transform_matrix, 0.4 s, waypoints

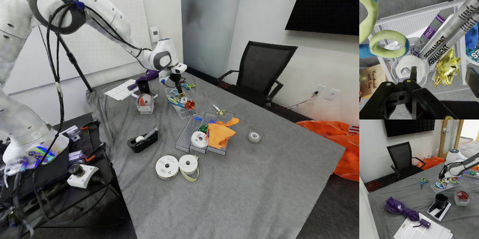R 753 2 67, 18 -9 -98, 46 89 0, 69. Camera 309 -654 537, 40 62 -67, 81 -58 -6
matrix: -0.870 0.458 0.180 0.753 0.449 0.889 -0.092 0.002 -0.202 0.001 -0.979 0.067; gripper: 0.069

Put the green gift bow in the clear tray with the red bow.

matrix: -0.871 0.458 0.180 0.753 0.449 0.889 -0.089 0.000 -0.200 0.004 -0.980 0.068
